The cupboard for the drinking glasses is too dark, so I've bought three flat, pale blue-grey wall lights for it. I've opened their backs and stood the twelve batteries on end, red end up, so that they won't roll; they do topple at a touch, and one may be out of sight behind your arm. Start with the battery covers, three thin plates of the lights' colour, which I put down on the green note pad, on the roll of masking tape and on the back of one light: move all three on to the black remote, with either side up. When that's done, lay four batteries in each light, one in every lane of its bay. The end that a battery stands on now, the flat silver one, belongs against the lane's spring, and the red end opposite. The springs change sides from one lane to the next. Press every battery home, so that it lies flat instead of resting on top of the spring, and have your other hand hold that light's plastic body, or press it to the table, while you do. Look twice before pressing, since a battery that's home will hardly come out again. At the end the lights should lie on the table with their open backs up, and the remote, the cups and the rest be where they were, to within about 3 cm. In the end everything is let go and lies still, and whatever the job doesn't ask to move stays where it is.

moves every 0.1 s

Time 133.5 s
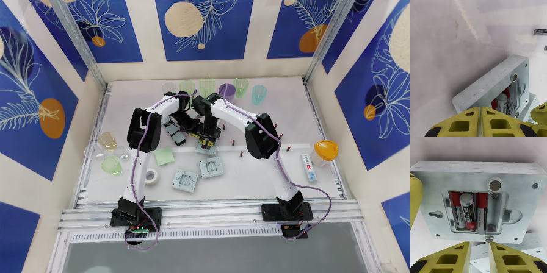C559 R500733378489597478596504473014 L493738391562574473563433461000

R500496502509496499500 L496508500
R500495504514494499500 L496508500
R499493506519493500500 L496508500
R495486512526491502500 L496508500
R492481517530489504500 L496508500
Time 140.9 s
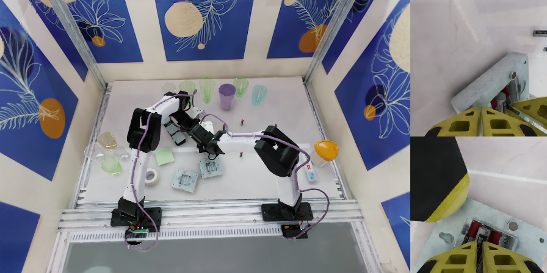C559 R499736385490581558598499518004 L493738391562574474563433461000

R505512508 L496507498
R506512508 L496507498
R506513508 L496507498
R506513508 L496507498
R506513506 L496507498
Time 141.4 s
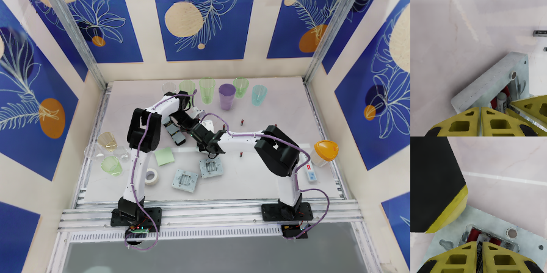C559 R499736387489580559598500518004 L493738391562574474563433461000

R506514502 L496507498
R505513499499501497500 L496507498
R505512499499501497500 L496507498
R505512499498501497500 L496507498
R505512498498501497500 L496507498
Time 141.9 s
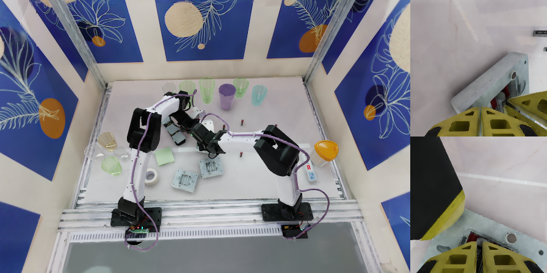C559 R499736388489579560598500518004 L493738392562574474563433461000

R505511498498501497500 L496507498
R504511498498501497500 L496507498
R504511498498501497500 L496507498
R505511498498501497500 L496507498
R504511498498501497500 L496507498
R504511497498500497500 L496507498
R504511498498500497500 L496507498
R504511498498501497500 L496507498
R515517493495501493500 L496507498
R526523489493502490500 L496507498
R533531485490502487500 L496507498
R539538481488502484500 L496507498
R537536482488502484500 L496507498
R537535482487502484500 L496507498
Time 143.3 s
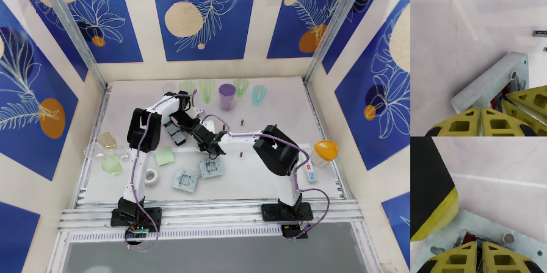C559 R500737388490579561599500517004 L493738392562574474563433461000

R527524486490502488500 L496507498
R520516489493501491500 L496507498
R512508493495501495500 L496507498
R505500497498501498500 L496507498
R505500497498501498500 L496507498
R506501496497501497500 L496507498
R506501496497501497500 L496507498
R507501496497501497500 L496507498
R507502496497501497500 L496507498
R506501496497501497500 L496507498
R507501496497501497500 L496507498
R506501497498500497500 L496507498
R505501497498500498500 L496507498
R505501497498500498500 L496507498
R505501497 L496507498
R504501497 L496507498
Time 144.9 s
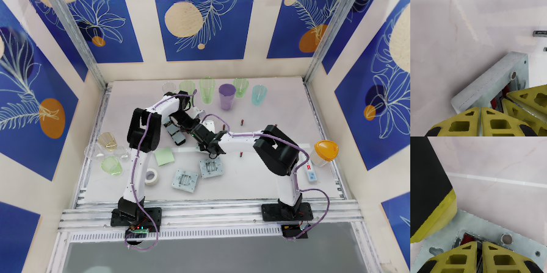C559 R500737388490579561599499517004 L493738392562574474563433461000

R504501497 L496507498
R503501497 L496507498
R503501497 L496507498
R503501497 L496507498
R503501497 L496507498
R503501497 L496507498
R503501497 L496507498
R502501497 L496507498499500503500
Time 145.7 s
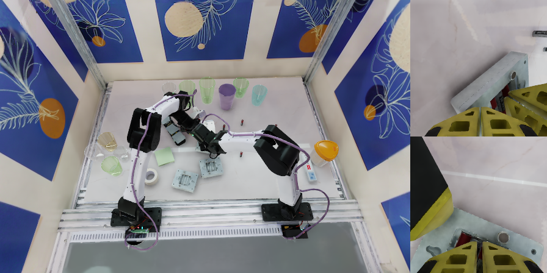C559 R501737388491580560599498516004 L494738392562574474563433461000

R501502498 L496507498499500503500
R498502498 L496507498499500503500
R498502499 L496507498499500503500
R498502499 L496507498499500503500
R498502499 L496507498499500503500
R498502499 L496507498499500503500
R498502499 L496507498499500503500
R498501499 L496507498499500503500
R498501499 L496507498499500503500
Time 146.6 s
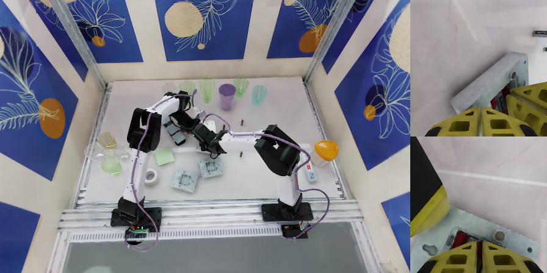C559 R502737388492580560599498516004 L494738392562574474563433461000

R498501499 L496507498499500503500
R500498500500500500510 L496507498499500503500
R502494500500500500510 L496507498499500503500
R503488500500500500506 L496507498499500503500
R500481501 L496507498499500503500
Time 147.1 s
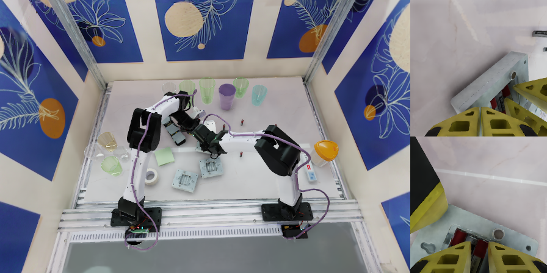C559 R502737387492580559599497516013 L494738392562574474563433461000

R500480500499501501500 L496507498499500503500
R497478502499502502500 L496507498499500503500
R495477503497503503500 L496507498499500503500
R494476504494505504500 L496507498499500503500
R493476504491507505500 L495507498499500503500
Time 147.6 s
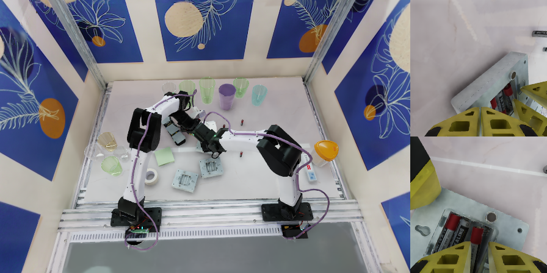C559 R505737383497586551599494516013 L494738391562573474563433461000

R491476506489509507500 L496507498499500503500
R487478508487510509500 L495507498499500503500
R485482507484511509500 L495507498499500503500
R486487505481512509500 L495507498499500503500
R487489502479513509500 L495507498499500503500
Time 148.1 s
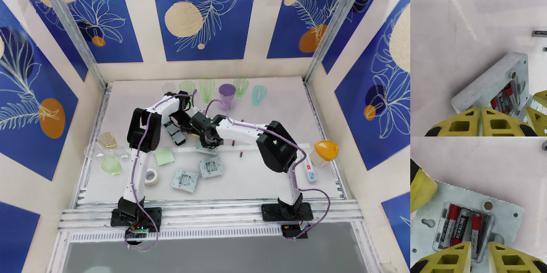C559 R504734382499596530600500505013 L494738391562573474563433461000

R488489500478513508500 L496507498499500503500
R488490499477513508500 L495507498499500503500
R487491498478513508500 L496507498499500503500
R488492497478513508500 L495507498499500503500
R489493497480512507500 L495507498499500503500
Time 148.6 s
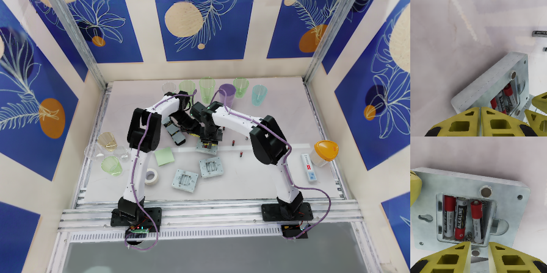C559 R504734379498600499599502490013 L494738391562573474563433461000

R489493499482511507500 L495507498499500503500
R489493500485509507500 L496507498499500503500
R489494502488508506500 L496507498499500503500
R489494504492506506500 L495507498499500503500
R489495506495505505500 L496507498499500503500
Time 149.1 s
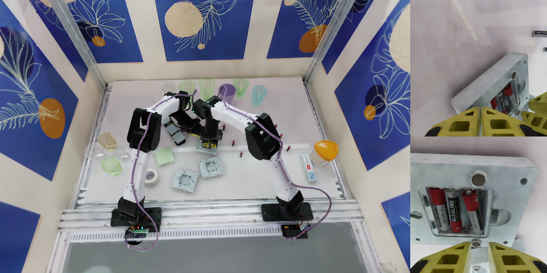C559 R503735376495598479598500481013 L494738391562573474563433461000

R490494508498504505500 L495507498499500503500
R489493511501503505500 L495507498499500503500
R489493513503503505500 L495507498499500503500
R489493514503503505500 L496507498499500503500
R490493514504503505500 L496507498499500503500
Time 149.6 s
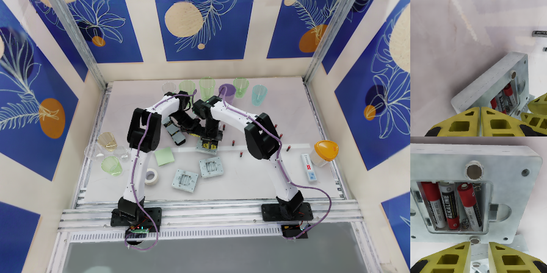C559 R503735375495597475598500479013 L494738391562573474563433461000

R490493514504503504500 L495507498499500503500
R491494513504502504500 L496507498499500503500
R492495511503501503500 L495507498499500503500
R496498506 L495507498499500503500
R498501503 L495507498499500503500
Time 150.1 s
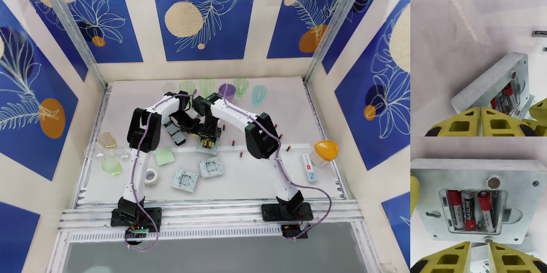C559 R501733378491597478597504477013 L494738391562573474563433461000

L496507498499500503500
L496507498499500503500
L496507498499500503500
R499501501502500500500 L495507498499500503500
R500502501503499499500 L496507498499500503500
R501504504506498497500 L496507498499500503500
R502505507509497496500 L495507498499500503500
R504507510512495495500 L495507498499500503500
R505507511514495494500 L496507498499500503500
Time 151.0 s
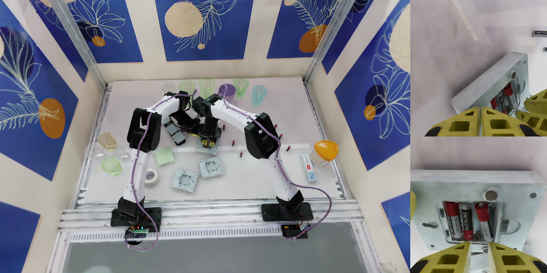C559 R502736380493598482597502478013 L494738391562573474563433461000

R503504511514494495500 L496507498499500503500
R501500512515494496500 L495506498499500503500
R499497512516493497500 L495507498499500503500
R499496512515493497500 L496507498499500503500
R500497513515494497500 L495507498499500503500
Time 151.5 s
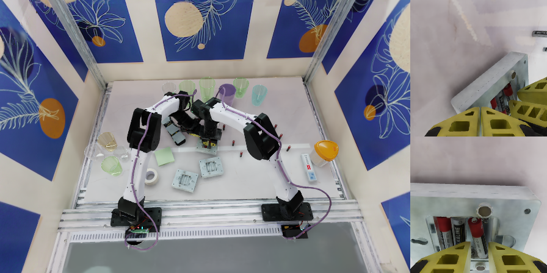C559 R503738381499599489598499481013 L494738391562573474563433461000

R500497514514494497500 L495507498499500503500
R501497513513495498500 L496507498499500503500
R501497513511495498500 L496507498499500503500
R500497512510496499500 L495507498499500503500
R500497511510496498500 L495507498499500503500
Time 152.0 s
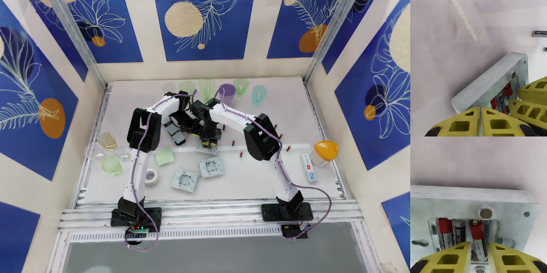C559 R503738381500600492598499483013 L494738391562573474563433461000

R500497511510496498500 L495507498499500503500
R500497510509497499500 L495507498499500503500
R500497509508497499500 L495507498499500503500
R500495505505498499500 L495507498499500503500
R501495504504499499500 L495507498499500503500
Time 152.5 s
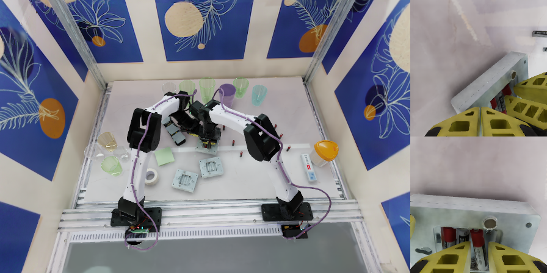C559 R503739384501600499599499486013 L494738391563573474563433461000

R501495502 L495507498499500503500
R500496500 L495507498499500503500
R499496499 L495507498499500503500
R499496497 L495507498499500503500
R499496497 L495507498499500503500
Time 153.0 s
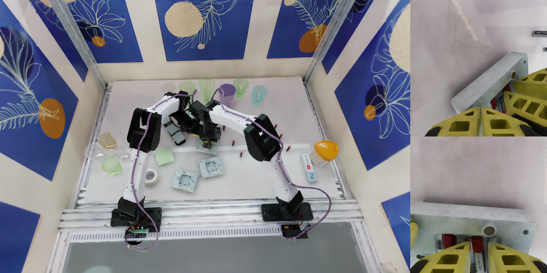C559 R503738385502600502599498486013 L494738391563573474563433461000

R499496496 L495507498499500503500
R499496497 L495507498499500503500
R499497496 L495507498499500503500
R499499496 L496507498499500503500
R499500496 L495507498499500503500
R500500497 L495507498499500503500
R500500497 L495507498499500503500
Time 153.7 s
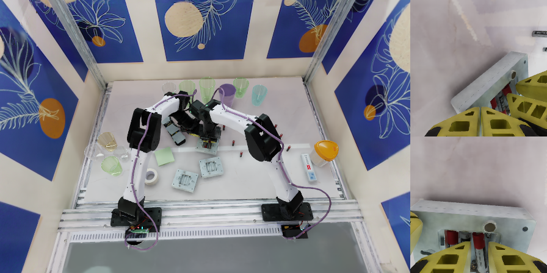C559 R503738385501600503599499486013 L494738391563573474563433461000

R500500497 L495507498499500503500
R501500498 L495507498499500503500
R501500498 L495507498499500503500
R501500498 L496507498499500503500
L496507498499500503500
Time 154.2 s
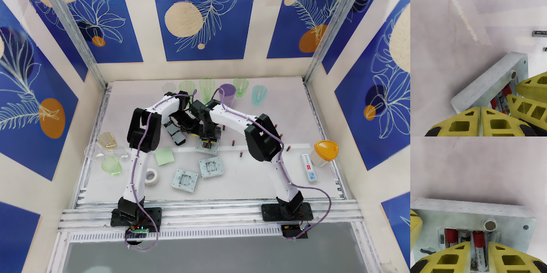C559 R503738385501600502599499486013 L494738391563573474563433461000

L495507498499500503500
L495507498499500503500
L495507498499500503500
L496507498499500503500
R500500501499499500496 L495507498499500503500
L495507498499500503500
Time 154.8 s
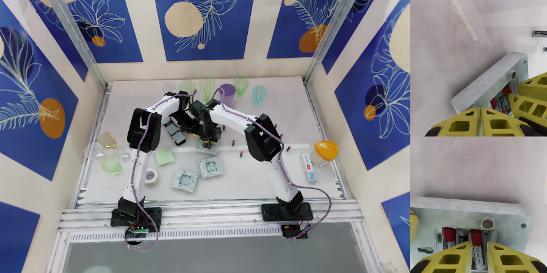C559 R504738384501600501599499486010 L494738391563573474563433461000

R500500499497497501500 L496507498499500503500
R499500499495496502500 L495507498499500503500
R498500499495495502500 L495507498499500503500
R498501500495495501500 L495507498499500503500
R500504500496497500500 L495507498499500503500
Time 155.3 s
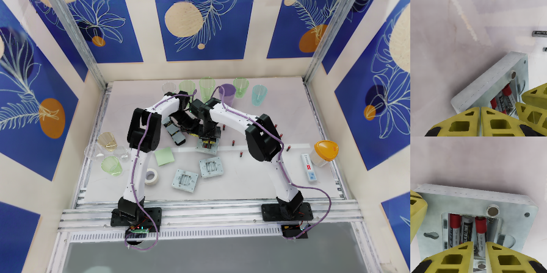C559 R502735383499600498599501490009 L494738391563573474563433461000

R501507500497498499500 L495507498499500503500
R502510501497499499500 L495507498499500503500
R502511501 L495507498499500503500
R502511502 L495507498499500503500
R502511502 L495507498499500503500
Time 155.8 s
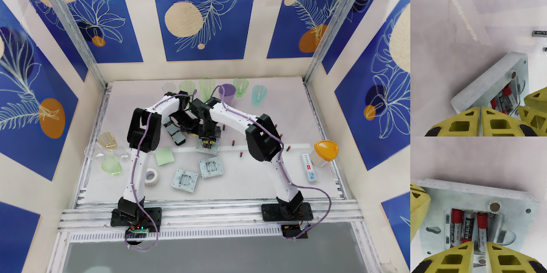C559 R502735382499600496600501491009 L494738391563573474563433461000

R502510502 L495507498499500503500
R502508502 L495507498499500503500
R502504502 L495507498499500503500
R500500502 L495507498499500503500
L495507498499500503500
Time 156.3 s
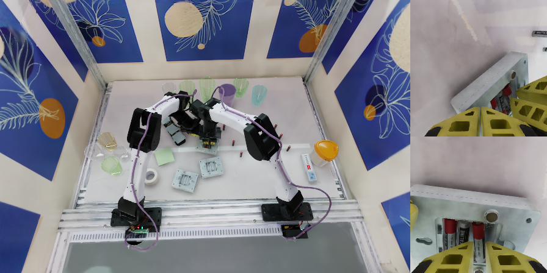C559 R503737383500600495600500491009 L494738391563573474563433461000

L495507498499500503500
L495507498499500503500
L495507498499500503500
L495507498499500503500
R500501499 L495507498499500503500
R500502498 L495507498499500503500
R500503498 L495507498499500503500
R500504498 L495507498499500503500
R500505498 L496507498499500503500
R500506498 L495507498499500503500
R500508498500500499500 L495507498499500503500
R501510497 L496507498499500503500
R502512496499500498500 L496507498499500503500
R503515496498500497500 L495507498499500503500
R502514496 L495507498499500503500
R502512496 L495507498499500503500
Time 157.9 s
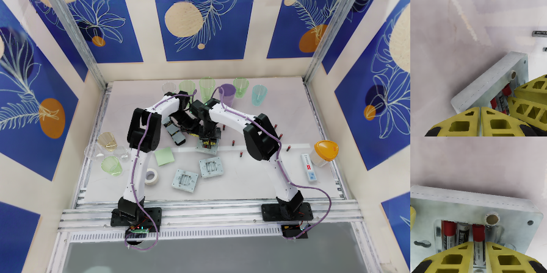C559 R503738383500600494600499491009 L494738391563573474563433461000

R502511497 L495507498499500503500
R502511497 L495507498499500503500
R502511497 L495507498499500503500
R502511497 L495507498499500503500
R502511497 L495507498499500503500
R502511497 L495507498499500503500
R502510497 L495507498499500503500
R502510497 L495507498499500503500
R502510497 L495507498499500503500
R502510497 L495507498499500503500
R502510497 L495507498499500503500
R502510497 L495507498499500503500
R502510497 L495507498499500503500
R502510497 L495507498499500503500
R502510497 L495507498499500503500
R502510497499500499492 L495507498499500503500
R502510497499500499492 L495507498499500503500
R502510497499500499493 L495507498499500503500
R502510497499500499494 L495507498499500503500
R503510497499500499494 L495507498499500503500
R503510497 L495507498499500503500
R502510497 L495507498499500503500
R502504498 L495507498499500503500
R502498500501500500494 L495507498499500503500
R502496500 L495507498499500503500
R502495499 L495507498499500503500
R502492499 L495507498499500503500
R502490499 L495507498499500503500
R501489499504502501494 L495507498499500503500
R501488499508504502494 L495507498499500503500
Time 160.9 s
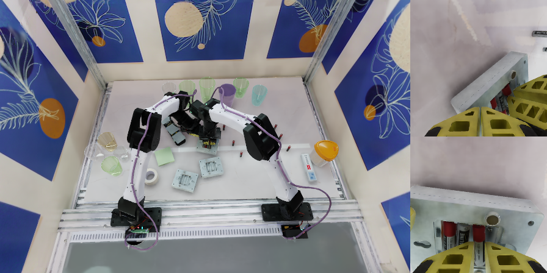C559 R503738383500600495600500491008 L494738391563573474563433461000

R501487498512506502494 L495507498499500503500
R500486499515507502494 L495507498499500503500
R499485499516508502494 L495507498499500503500
R499484500516509502494 L495507498499500503500
R498483500516509503494 L495507499500500504500
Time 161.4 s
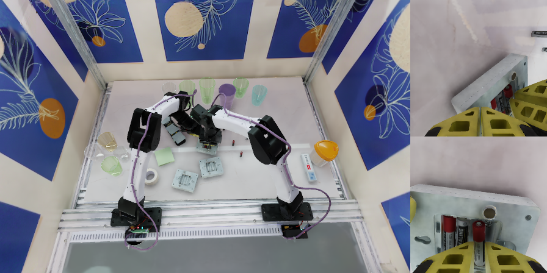C559 R503738382497600508599504485008 L494737391563573473562432461000

R498483501517509503494 L495507498500500504500
R498483501513507503494 L495507499500500504500
R497483502509505503494 L495507499500500504500
R496483502506503503494 L495507499500500504500
R496483501505502503494 L495507499500500504500
